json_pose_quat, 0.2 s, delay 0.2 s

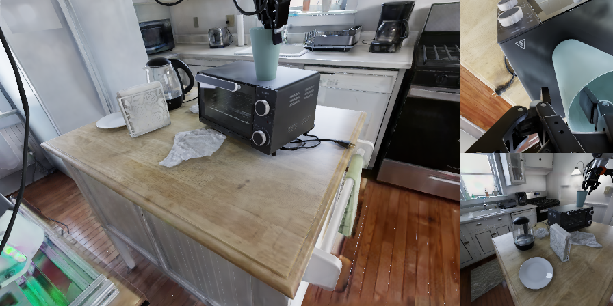R 618 -342 318, 24 -3 -97, 63 76 13, 37. Camera 30 -583 391, 69 47 -55, 52 -85 -8
{"arm": {"position": [0.618, -0.342, 0.318], "rotation": [0.120, 0.344, 0.931, 0.028], "gripper": 0.037}}

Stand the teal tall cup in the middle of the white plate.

{"arm": {"position": [0.617, -0.341, 0.318], "rotation": [0.120, 0.344, 0.931, 0.029], "gripper": 0.000}}
